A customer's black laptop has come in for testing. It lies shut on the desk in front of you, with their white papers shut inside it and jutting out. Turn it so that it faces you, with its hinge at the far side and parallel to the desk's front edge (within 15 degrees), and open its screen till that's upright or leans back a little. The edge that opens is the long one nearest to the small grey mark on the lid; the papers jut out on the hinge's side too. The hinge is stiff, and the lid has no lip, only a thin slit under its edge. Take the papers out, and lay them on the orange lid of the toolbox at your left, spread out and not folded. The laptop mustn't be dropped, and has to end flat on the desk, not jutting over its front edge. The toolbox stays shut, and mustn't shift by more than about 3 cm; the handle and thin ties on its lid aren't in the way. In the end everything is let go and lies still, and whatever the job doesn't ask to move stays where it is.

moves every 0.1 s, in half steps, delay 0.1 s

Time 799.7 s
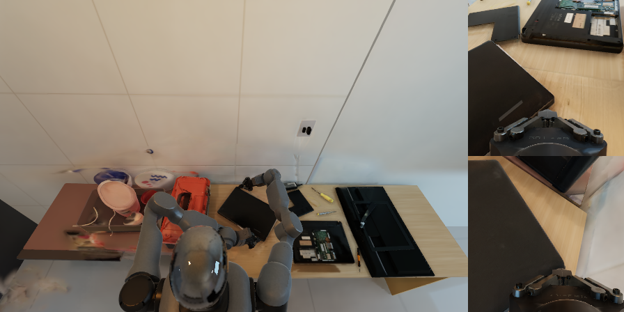C548 R516814459435573521475453584000e570743355 L550815371565572524525509404000e423717369

hold
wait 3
R505500506502502500500 L496500496
R511498511 L493498493
R517504511 L488498495502496500500
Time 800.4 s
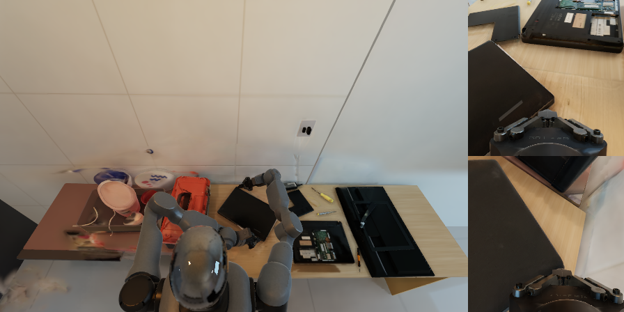C548 R516814460435573522475452584000e570743355 L550815370565572524526510404000e423717369

R519508508 L486500499502492500500
R512514503 L488502497
R510516499 L488502499
R504510498 L492500501
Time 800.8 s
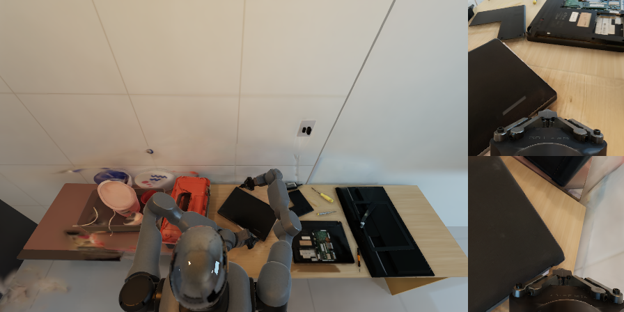C548 R519816461435573522475452584000e569742356 L547815371564572528529511405000e422717369

R500506498 L496500498
R500504498 L500500496
R500504498 L500500496
R500504498 L500500496
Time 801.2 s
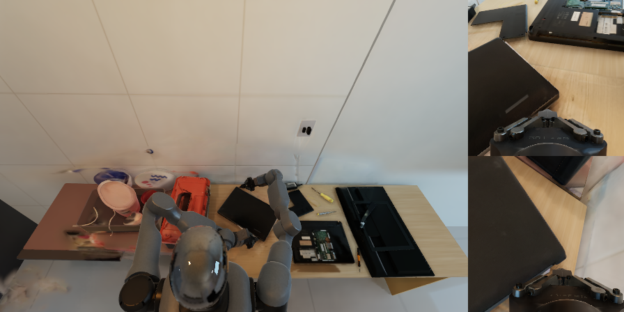C548 R519816461435573522475452584000e568742356 L547815372564572528529511405000e421717369

hold
hold
hold
hold
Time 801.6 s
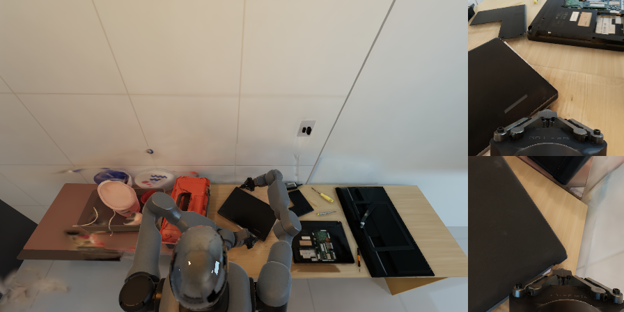C548 R519817461435573522475452584000e568742356 L547815371564572527529510405000e421717369

hold
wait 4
R496500498 L500500502
R490500497500498498500 L502500504
R490500495498496496500 L503500508
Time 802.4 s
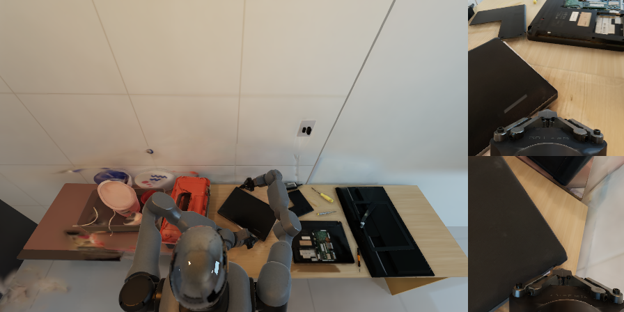C548 R518817461436573522475452584000e568742356 L547815371564572527529510405000e421717369

R491500493498496496500 L505500512
R491502493498494496500 L507498511
R495504492496494496500 L507496511
R495504492496496498500 L507496513
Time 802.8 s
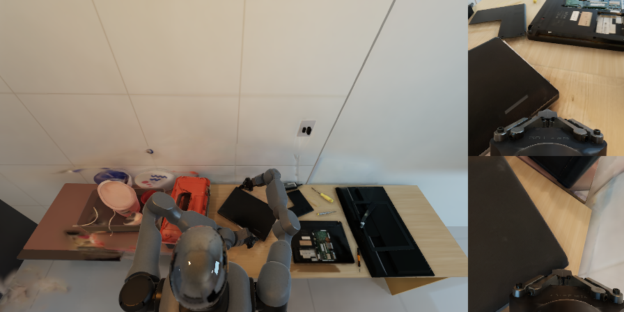C548 R517817460436575519471454584000e567742357 L547816372564572526528510405000e422717369

R495504490 L507494515
R491504487498496498500 L507494515504500498500
R487506485496496498500 L510492517
R487506485496494498500 L510492517
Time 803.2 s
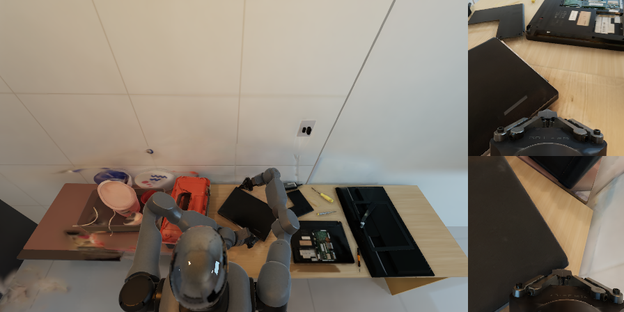C548 R517817459437575518470455584000e566741358 L548816372564572526527510404000e422717369

R484508483496494498500 L510492517
R483508483496494498500 L510492519504500498500
R480508482496492496500 L510492519
R478510482496492496500 L510492519
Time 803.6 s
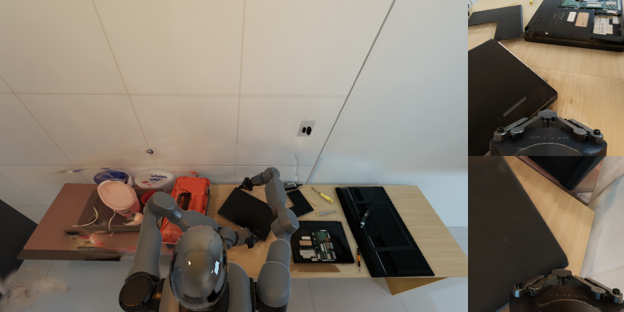C548 R516816459438576516468456584000e565740358 L549816371565572525526510404000e423717369

R478510482494492499500 L510492519504500498500
R476510482494492499500 L510492519
R476510480496494498500 L508492519506500497500
R476510480496492498500 L508492519506500497500
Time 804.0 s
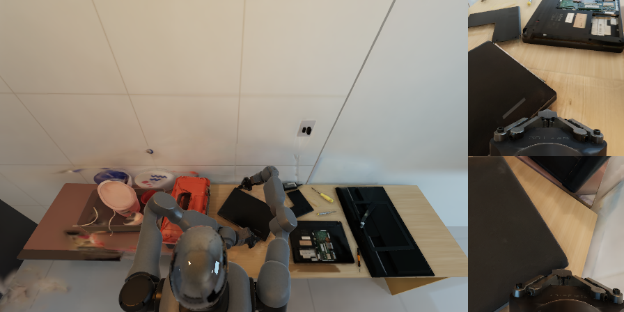C548 R514816458438577514466458584000e563739360 L550816371566571524524510404000e423717369

R478512480496492498500e492496505 L508494519
R478512478494492497500 L508494519
R500500500500500500500 L500500500500500500500
R500500500500500500500
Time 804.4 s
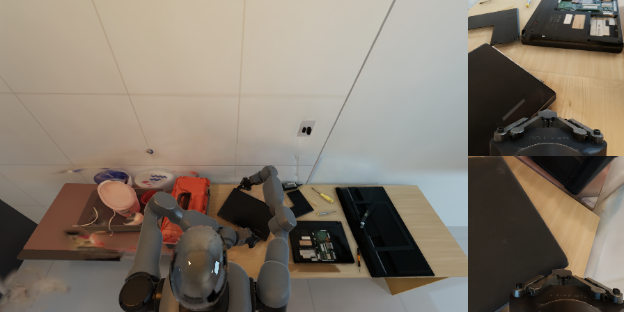C548 R514816457439578512464459584000e563739360 L551816371566571524524510403000e423717369

hold
hold
hold
R499504492 L503498508502496500500
R495506488 L503496514502494500500
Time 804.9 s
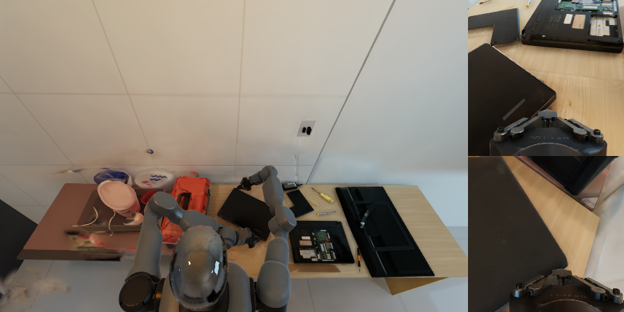C548 R513816457439578513465459584000e563739360 L550816371566571524524510404000e423717369

R493508485 L504494518
R492510483 L504492522
R492510483 L504492522
R491510485 L504492524
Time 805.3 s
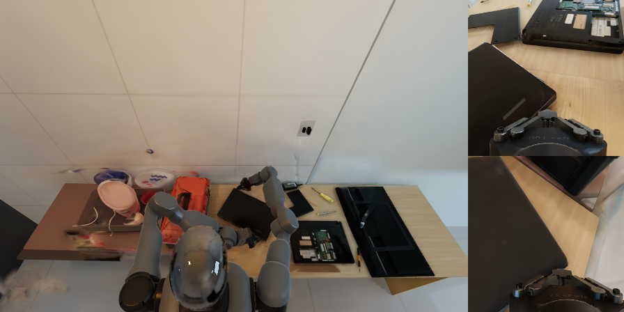C548 R513816457439578514465458584000e565741358 L551816371566571524525510404000e424717369

R491512485 L504492524
R488512483496496500500 L506492526
R488512483496496498500 L506492526506498497500
R488512483496496498500 L506492526
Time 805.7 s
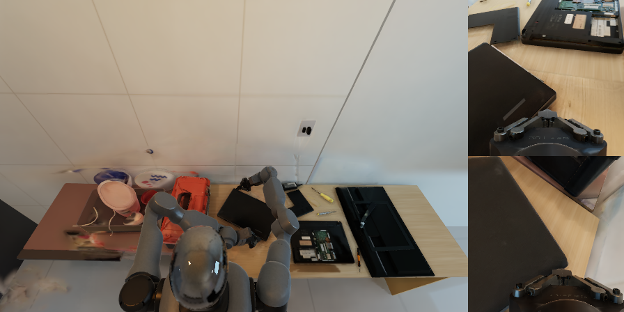C548 R513816456438578514466458584000e566741358 L551816371566571524524510403000e424717369

R486512483496494498500 L506492526
R484512481494494499500e495492506 L506492526
R484512481494494499500e497492506 L506494526504498498500
R489514485498494496500 L506494526
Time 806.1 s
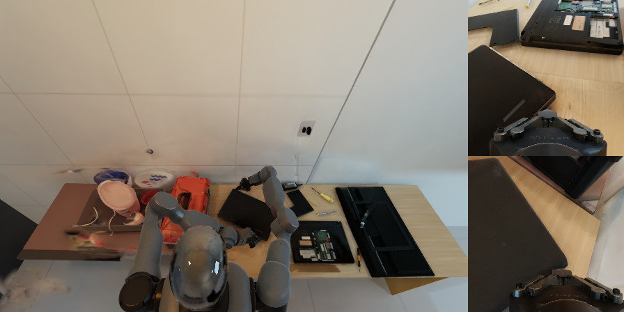C548 R512816455438578511464460584000e566740359 L552816371566571523523510403000e424717369

R489514485 L504494528
R486512483 L506494528e496508498
R486512481496496500500 L506494528506498497500e496508498
R486514481494496501500 L504492528
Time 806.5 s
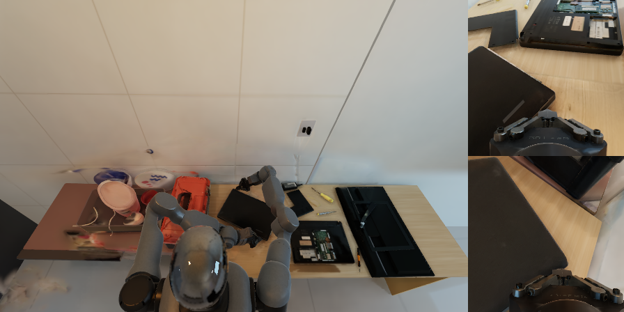C548 R511815455439578511463460584000e566739359 L553816372567571523522510403000e424718369

R486514483494496499500 L502492526
R484514481496494498500 L502492528
R484514481496494498500 L504492528504498498500
R482514479496494498500 L504492528
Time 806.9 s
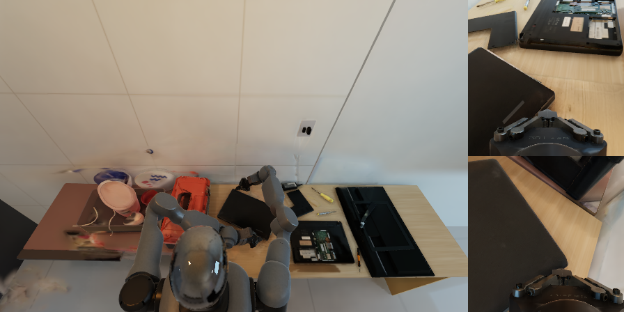C548 R511815455439579510463461584000e565739359 L553816372567570522522510403000e424718369

R482514479496494498500 L504492528
R480514480496494498500 L504494528
R480514480496494498500 L504494528506498499500
R480514478496494498500e494494505 L504492528
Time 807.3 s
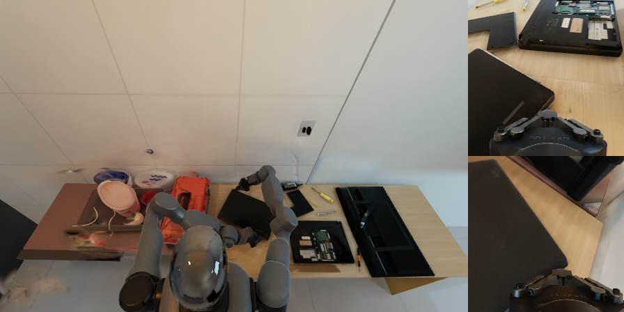C548 R511815455439579509463461584000e565738360 L554816372568570522521510403000e425718369

R480514478496492498500e496492504 L504494528
R500500500500500500500 L500500500500500500500
R500500500500500500500
hold
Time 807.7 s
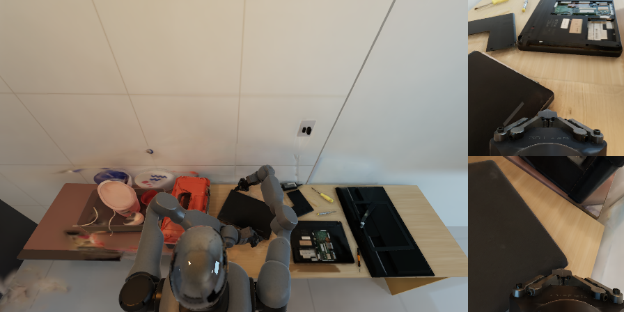C548 R509815454439579508462462584000e565737360 L554815372568570522521511403000e425718369

hold
hold
R504496504 L487490489
R509492509 L472478476
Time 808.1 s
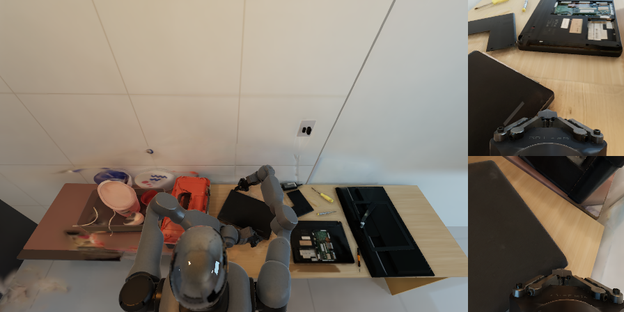C548 R510815454439579508462462584000e566737360 L553815372568570523521511403000e422716369

R517476507498508504500 L439442463
R518460500499516508500 L410410460
R522456494499518508500 L395390471496492500500
R511454489497516510500 L391386473494484501500e374438457
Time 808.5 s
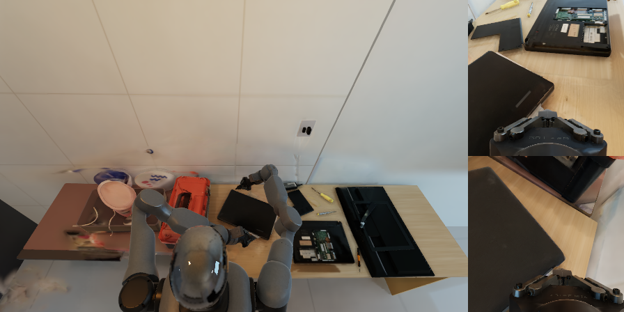C548 R514811454438578511469463588000e571737358 L539802369567570524524511403000e409708366

R507450489499516512500 L390384479494482499500e373442443
R513454489499516510500 L390384485492478499500
R518468470497520512500 L391384491492476501500
R516476454497526516500 L391384491494478501500
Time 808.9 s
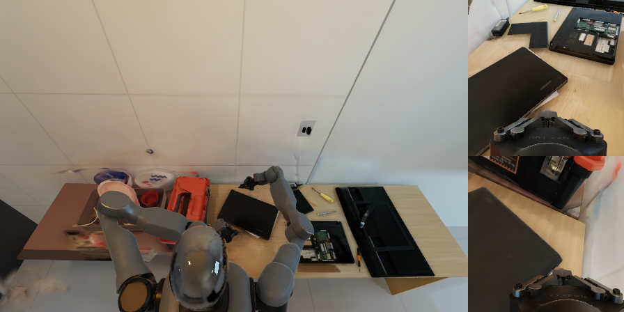C548 R517803451434573517484464592000e583740348 L515779367562572531540505409000e383695353

R530486427498534520500 L390386500496478498500
R530480411498538524500 L390386504496476496500
R532478401496538524500 L402386527499476488500e406474344
R530476403496538524500 L412384552506478479500e422504344
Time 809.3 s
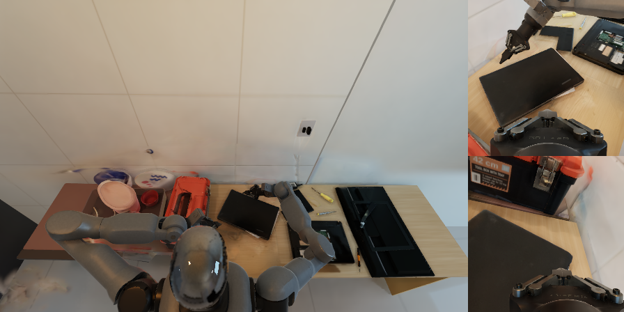C548 R525799435430562536520468593000e604744322 L489752370558571540558499418000e358688323

R530480401496540524500 L406402578512480473500
R531486397494540525500 L402414595517480468500
R531496391496540522500 L379438585516478473500
R533502391498540520500e544418380 L365454568516480479500
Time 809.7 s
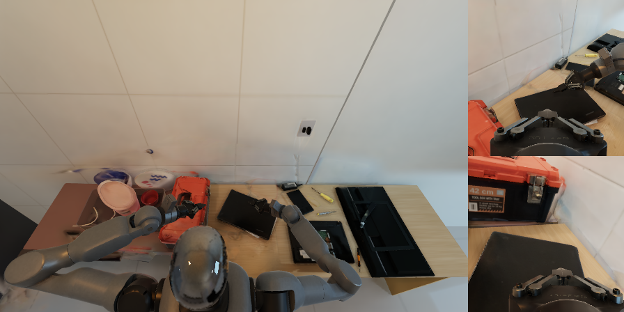C548 R534795417435550558554477581000e617735295 L468733387564552557568496427000e347698292

R528514383496538518500e536402405 L350476547513480487500
R528520383495538516500 L342488532509480491500
R528524383497538514500 L340504510506478495500
R526528383497536514500 L337514496506478499500
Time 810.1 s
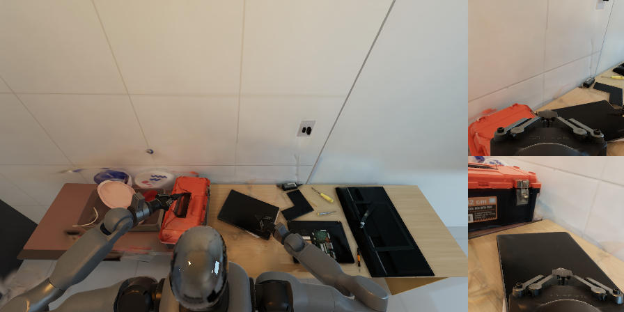C548 R542798396450542576578485560000e624715282 L436730394558543570578498437000e349713264

R526532383495536516500 L345528473502480504500
R530532385495538516500 L348538459498480504500e550512385
R527536397495534514500 L357546444494482505500e554484387
R526538411497532514500 L358556432489480507500
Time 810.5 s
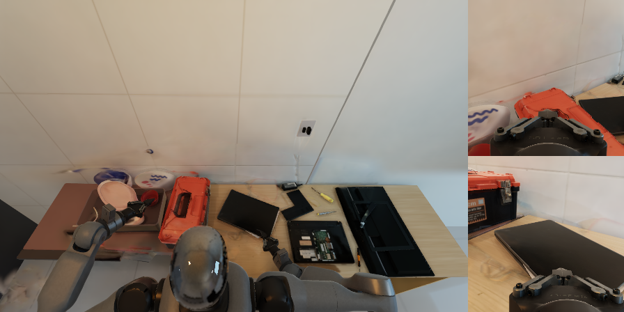C548 R549804374467538586593496538000e625707281 L405736386546544577585501448000e360720240

R524542454499522508500e492552436 L371558419487480507500
R519548486496510504500e488552435 L380560408487482507500e566454408
R521534510 L400556410486484505500e560436423
R517530513 L414554413484486503500
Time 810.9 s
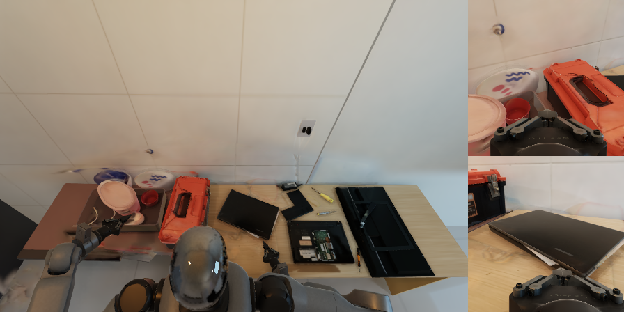C548 R552812368473538589596501528000e623715272 L380748368533553578592502460000e372715222

R511518513 L445536441490490503500
R509512509 L463522463494494503500
R505506506 L488510483e505466494
R504502504e497506488 L495504494e500470498
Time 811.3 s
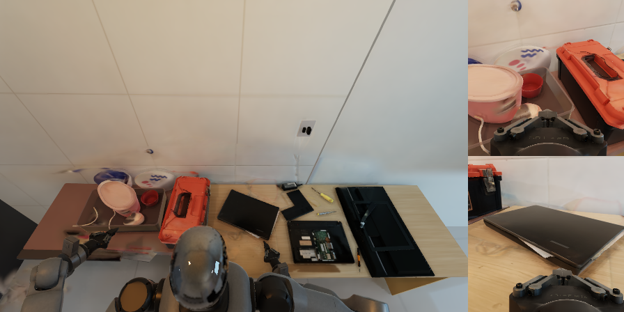C548 R553815369474538589596500528000e622719269 L372753359529557577593501464000e378709215

Re497504490 L500504498
R504498502
R502498502
R502498502
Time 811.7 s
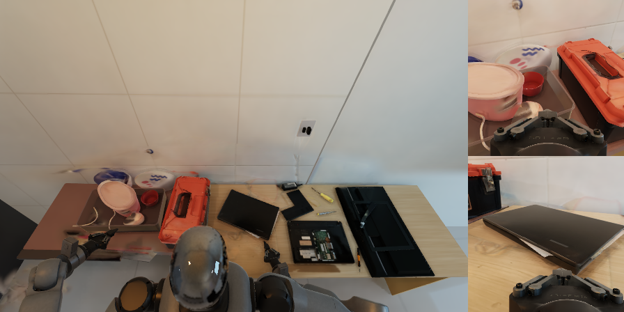C548 R554815369474538589596500528000e622719268 L371753359529558577593501464000e378707215

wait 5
R503500508
R505500514502500498500
R508498517
R509498515
R511498515
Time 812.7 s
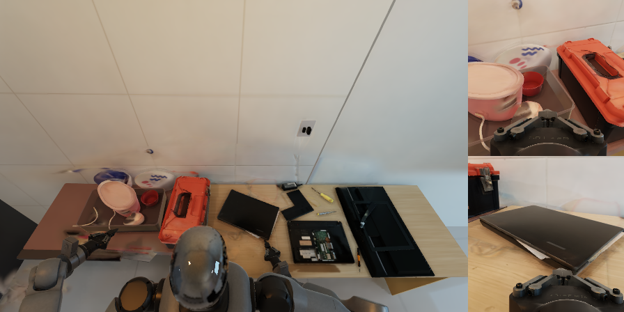C548 R555815372475538589596499528000e622720268 L371753359529558577593501464000e378707215

R511498513e497504490
R516496519e495506486
R520496524502504500500
R527494530502506500500
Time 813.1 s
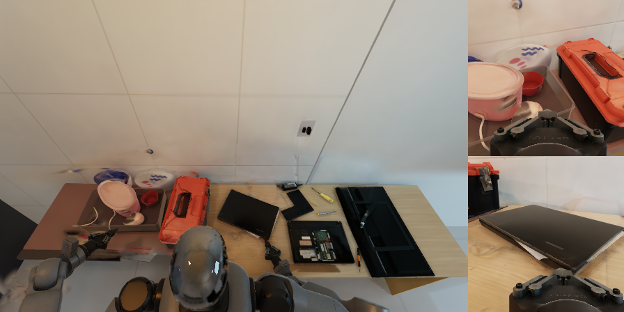C548 R555815373473538588596500529000e622720267 L371753359529558576593501464000e378707215

R529494532504506500500
R500500500500500500500
R500500500500500500500
hold
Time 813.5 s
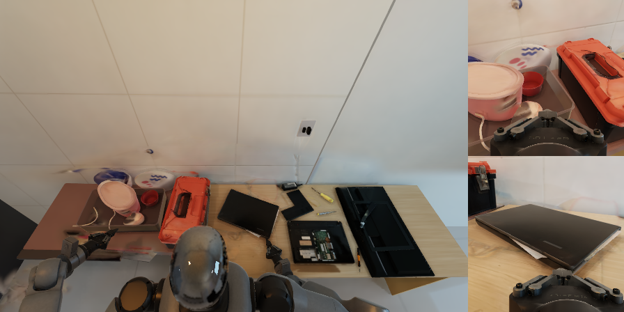C548 R556816373474539588596500529000e622720267 L371753359529558576593501464000e378707215

R505500506
hold
hold
R500500502504514502500
R500500502508528501500
